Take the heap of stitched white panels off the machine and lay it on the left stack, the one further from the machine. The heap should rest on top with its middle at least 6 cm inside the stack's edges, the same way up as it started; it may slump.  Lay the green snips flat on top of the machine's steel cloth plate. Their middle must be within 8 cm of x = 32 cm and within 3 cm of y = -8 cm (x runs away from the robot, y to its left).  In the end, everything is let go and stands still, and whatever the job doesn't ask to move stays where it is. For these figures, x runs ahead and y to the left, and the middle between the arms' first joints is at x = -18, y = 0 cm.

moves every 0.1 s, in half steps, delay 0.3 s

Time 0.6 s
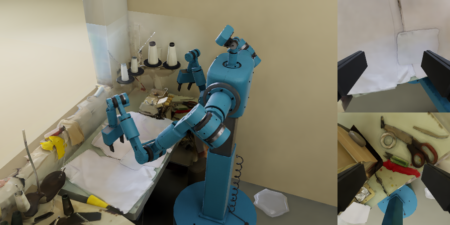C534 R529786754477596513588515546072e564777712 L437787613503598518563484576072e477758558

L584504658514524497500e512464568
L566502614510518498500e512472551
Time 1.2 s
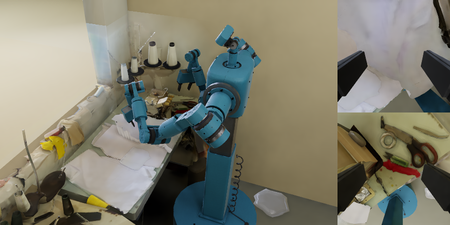C534 R529786754477596513588515546072e564777712 L461789664513594532582471550072e480748578

hold
hold
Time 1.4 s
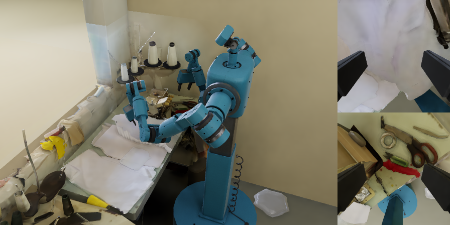C534 R529786754477596513588515546072e564777712 L461789665513594532582471550072e480748578

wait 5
L500512504500500500460
L501522508500500500460
L504526509500500500471e486496486
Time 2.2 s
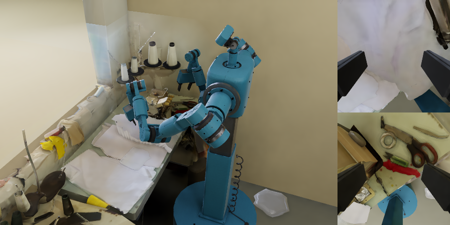C534 R529786754477596513588515546072e564777712 L461789665513594532582472550072e480748579

L504526509500500500486e478490483
L500526504498500501495
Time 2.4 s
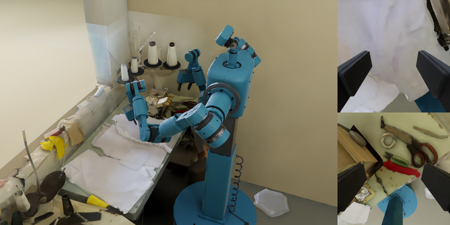C534 R529786754477596513588515546072e564777712 L460791666513594532581472551044e479748578

L501526508
L501524508
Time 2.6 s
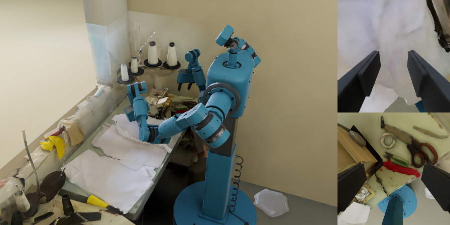C534 R529786754477596513588515546072e564777712 L462794667513594532582471550032e478747577

L502520506e487494490
L504518505e485492489
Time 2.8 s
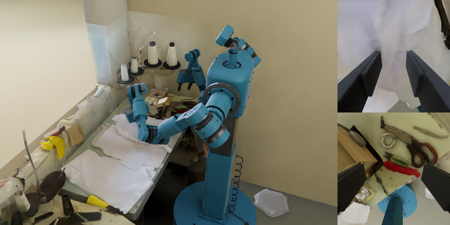C534 R529786754477596513588515546072e564777712 L461796668513594532581472551031e478747577

L497510499501502502469
L500502500500502500469
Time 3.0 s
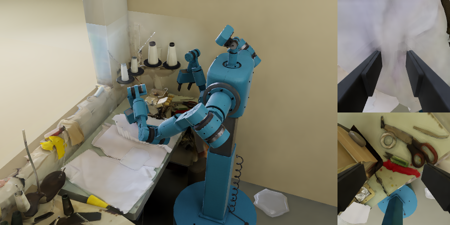C534 R529786754477596513588515546072e564777712 L463799669514594532581471550031e478747577

L500502500500500500482
L501500502500500500491
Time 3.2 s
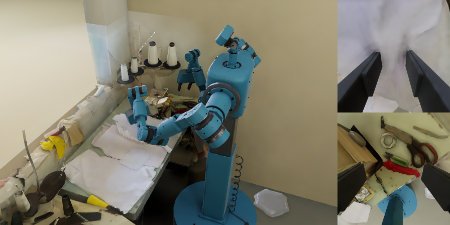C534 R529786754477596513588515546072e564777712 L461800669513594532582472550018e477746576

L500500500500500500491
L500500500500500500491
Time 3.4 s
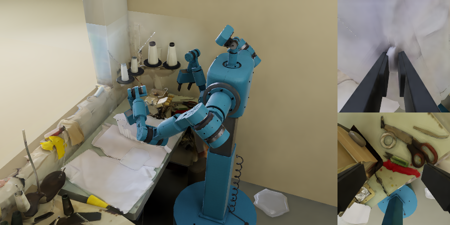C534 R529786754477596513588515546072e564777712 L461800669513594532581472551010e477746576

L498490494
L498478490
